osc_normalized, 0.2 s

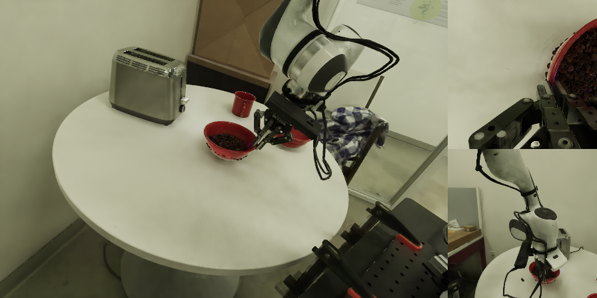R 524 -77 82, 25 17 -95, 81 51 31, 7. Camera 170 419 433, 58 -60 -55, -59 -78 23

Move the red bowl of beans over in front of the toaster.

[0.003, 0.002, -0.026, 0.000, 0.000, 0.000, 1.00]
